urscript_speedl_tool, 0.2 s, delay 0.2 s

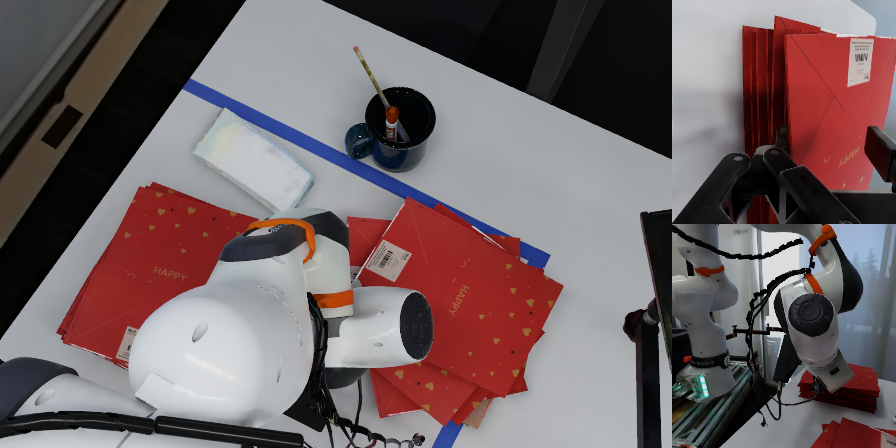R -151 1139 352, -69 70 19, -66 -72 21, 60. Camera 1251, 0 91 40, 100 0 0

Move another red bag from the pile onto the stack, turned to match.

speedl(in_tool([-0.003, 0.022, -0.027, 0.00, -0.01, -0.01]), a=5)
rq_move(81)
